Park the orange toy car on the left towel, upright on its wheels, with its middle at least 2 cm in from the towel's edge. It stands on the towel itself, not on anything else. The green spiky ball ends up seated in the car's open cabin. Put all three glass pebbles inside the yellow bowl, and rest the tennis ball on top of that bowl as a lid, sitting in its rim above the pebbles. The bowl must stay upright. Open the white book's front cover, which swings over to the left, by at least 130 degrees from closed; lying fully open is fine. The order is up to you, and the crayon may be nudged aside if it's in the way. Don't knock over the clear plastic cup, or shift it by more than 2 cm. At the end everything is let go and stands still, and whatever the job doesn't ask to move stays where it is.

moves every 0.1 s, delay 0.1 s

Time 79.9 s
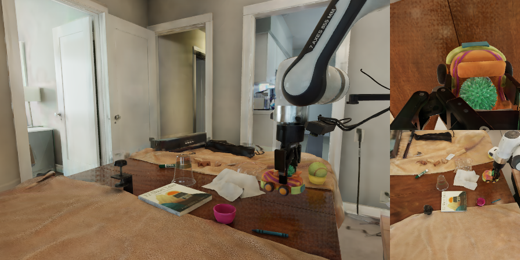C507 R561558404500600499431499427066e615413340

R451486440
R451491442
R450495442
R449498443
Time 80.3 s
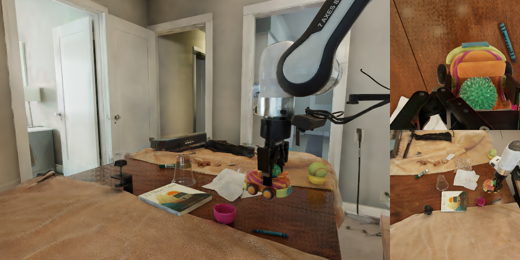C507 R547555389500600500432500427066e615412335

R447500444
R444503446
R442508447
R441515447
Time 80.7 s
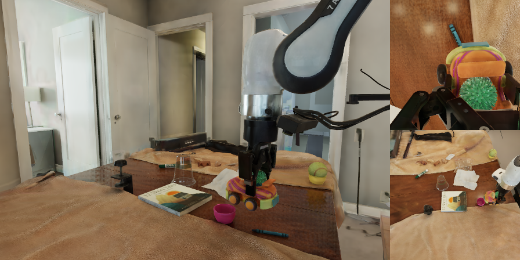C507 R531554372499600501432500427066e611412333

R441521448
R447528455
R452533462
R464535476
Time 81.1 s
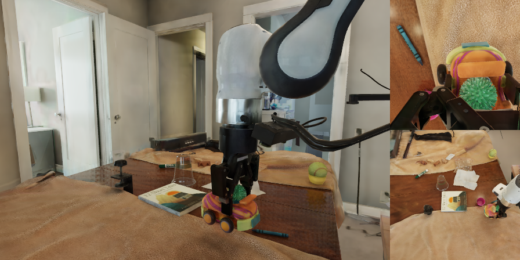C507 R516559355500600500431500427066e600415336

R475535486
R484532494
R490528498
R493524500
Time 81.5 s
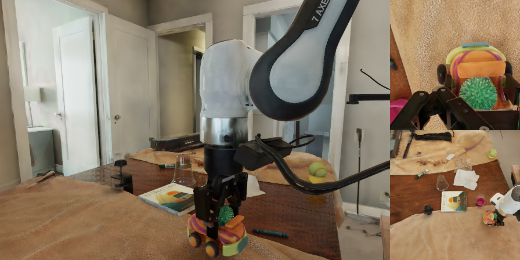C507 R512566353501600499431500428066e593418340

R494521501
R495515502
R495511501
R495508501
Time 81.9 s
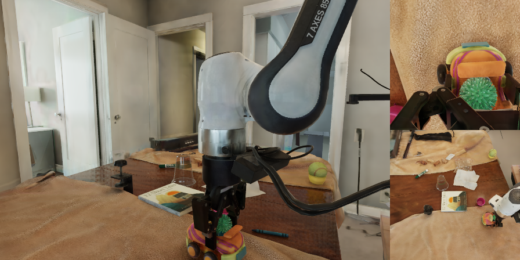C507 R511570353501600499431500428066e589419342

R496506501
R496506501
R497506500
R498505500
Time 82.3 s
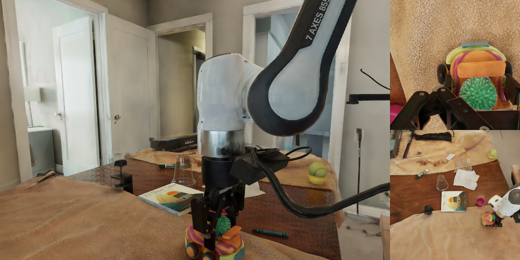C507 R511570353500600500431500428066e588420342

R499504499
R500503500
R500502499
R500502499
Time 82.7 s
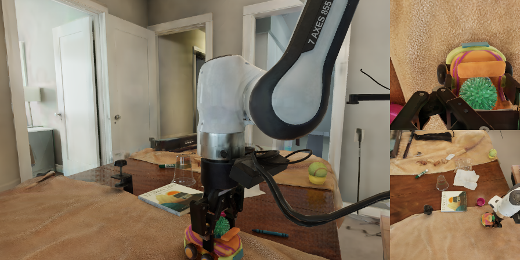C507 R510571353500600500431500428066e588420342

R501502499
R501502499
R501502499499500500523
R501502499499500500523
R501502499499500500523
